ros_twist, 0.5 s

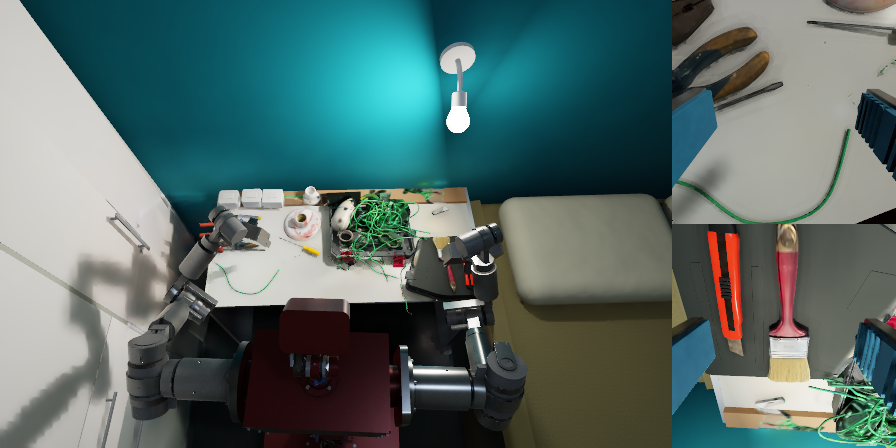R 402 -388 167, 18 2 -98, -12 99 0, 73. L 485 260 112, 23 -13 -97, -32 -94 5, 74. Camera -116 -49 1344, 48 3 -88, 4 -100 -2

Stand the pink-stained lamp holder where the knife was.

right_twist: {linear: {x: -0.032, y: -0.007, z: 0.005}, angular: {x: 0.00, y: 0.00, z: 0.00}}
right_gripper: {position: 0.074}
left_twist: {linear: {x: 0.178, y: -0.191, z: -0.052}, angular: {x: -0.13, y: -0.36, z: -0.52}}
left_gripper: {position: 0.074}
